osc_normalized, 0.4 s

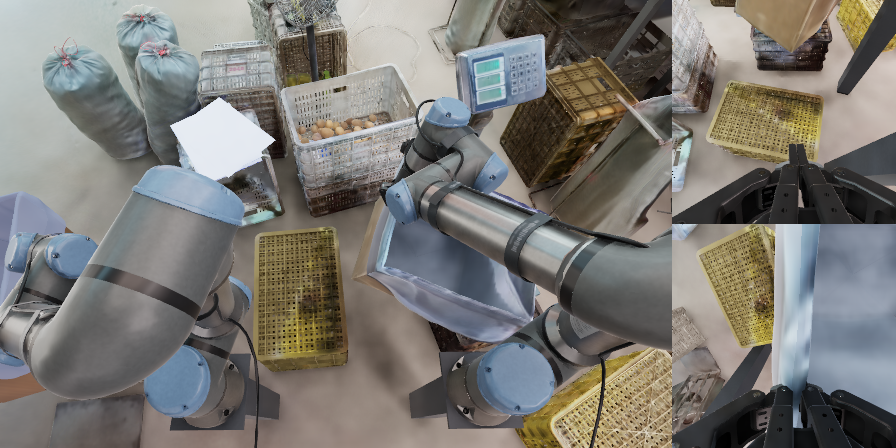R 392 -130 889, -17 24 -95, -24 -95 -20, 5. L 253 408 852, 15 -59 -79, -96 -28 3, 2. Camera -81 3 1733, 47 1 -88, -1 -100 -2

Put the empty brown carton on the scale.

[-0.025, -0.127, -0.040, -0.057, 0.052, 0.055, 1.00, 0.000, 0.000, 0.000, 0.000, 0.000, 0.000, 0.97]
